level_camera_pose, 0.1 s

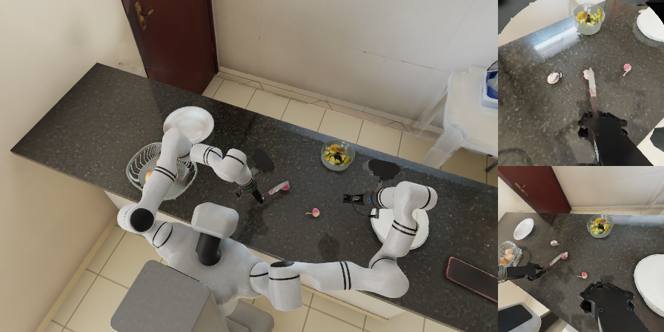R 322 984 493, -25 88 40, 96 28 -3, 0. L 34 1088 556, 24 96 15, 55 0 -84, 22. Camera 1146, 0 84 54, 100 0 0
R581746373475588540596528497000 L509772389524596515555500416022

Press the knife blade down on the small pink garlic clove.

R589744370475588540596529496000 L500772394522596518562500422000
